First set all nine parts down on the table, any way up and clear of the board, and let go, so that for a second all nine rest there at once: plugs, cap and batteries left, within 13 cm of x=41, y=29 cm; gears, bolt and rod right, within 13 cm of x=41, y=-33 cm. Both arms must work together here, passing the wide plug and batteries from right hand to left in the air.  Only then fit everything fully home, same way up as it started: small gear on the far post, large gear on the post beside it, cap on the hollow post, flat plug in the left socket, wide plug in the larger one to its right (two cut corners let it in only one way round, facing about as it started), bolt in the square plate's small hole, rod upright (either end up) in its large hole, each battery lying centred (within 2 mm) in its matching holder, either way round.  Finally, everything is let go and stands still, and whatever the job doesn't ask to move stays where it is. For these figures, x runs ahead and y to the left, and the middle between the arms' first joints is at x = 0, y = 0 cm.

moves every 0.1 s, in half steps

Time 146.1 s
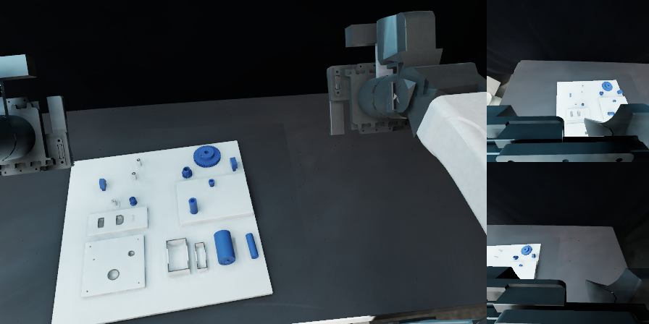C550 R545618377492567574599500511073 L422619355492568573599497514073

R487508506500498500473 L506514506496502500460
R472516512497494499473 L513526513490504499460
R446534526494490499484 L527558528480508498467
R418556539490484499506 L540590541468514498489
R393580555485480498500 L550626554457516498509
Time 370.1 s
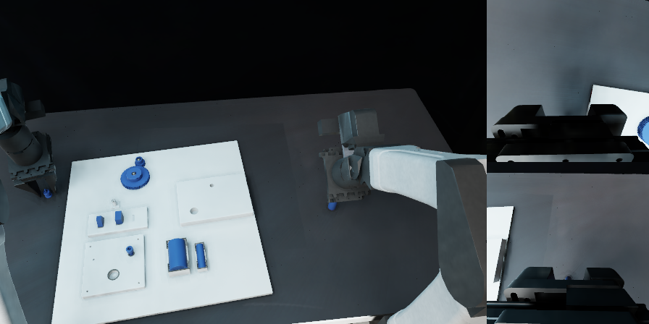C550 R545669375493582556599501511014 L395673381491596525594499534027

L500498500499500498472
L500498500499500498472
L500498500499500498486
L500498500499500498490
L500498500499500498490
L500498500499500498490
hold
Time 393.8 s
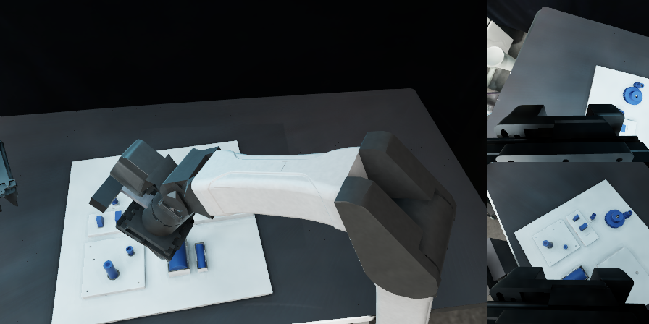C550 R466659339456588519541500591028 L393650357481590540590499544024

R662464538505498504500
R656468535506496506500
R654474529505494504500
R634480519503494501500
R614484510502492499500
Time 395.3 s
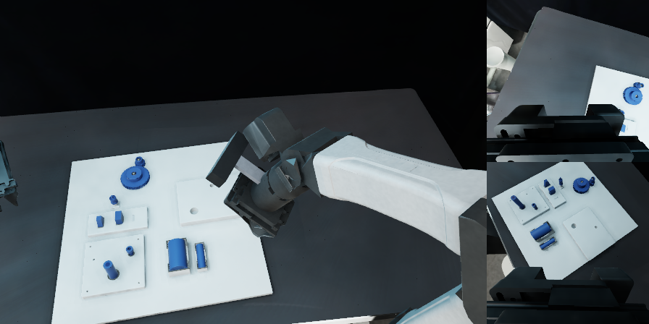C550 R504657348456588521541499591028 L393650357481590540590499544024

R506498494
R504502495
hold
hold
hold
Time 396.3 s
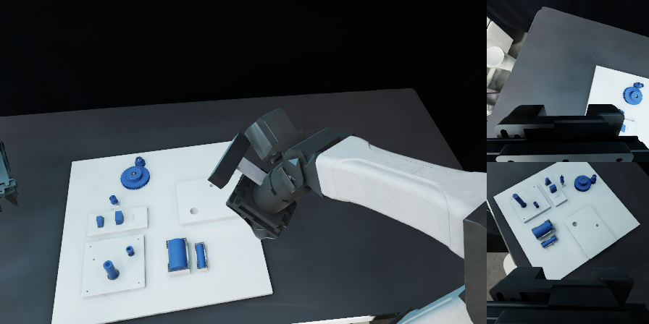C550 R505657347457588519541500591028 L393650357481589540590499544024

hold
hold
hold
hold
hold
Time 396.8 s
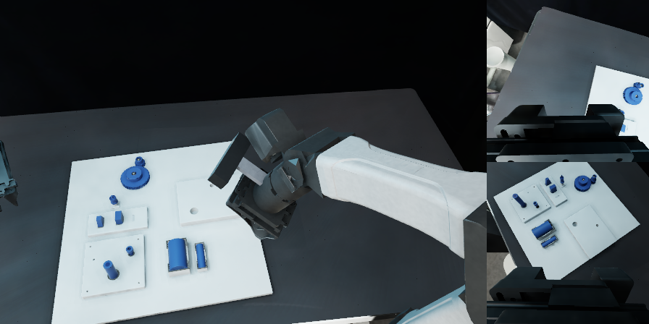C550 R505657347457588519541500591028 L393650357481589540590499544024

done
